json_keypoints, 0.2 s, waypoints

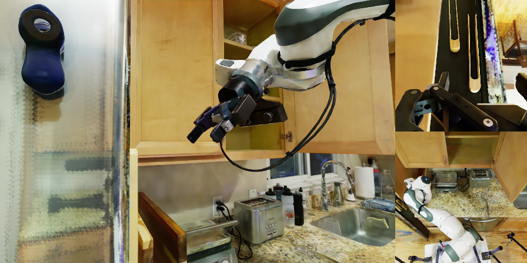R 420 348 553, 11 69 -71, -99 15 0, 84. Camera 126 582 545, 79 -61 7, -61 -79 -1
{"arm": {"points": [407.7, 264.6, 638.2, 471.9, 339.9, 552.7, 368.9, 355.9, 552.9]}}

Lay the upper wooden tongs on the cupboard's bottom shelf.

{"arm": {"points": [411.3, 296.7, 632.2, 475.3, 372.5, 546.9, 372.1, 388.1, 547.2]}}
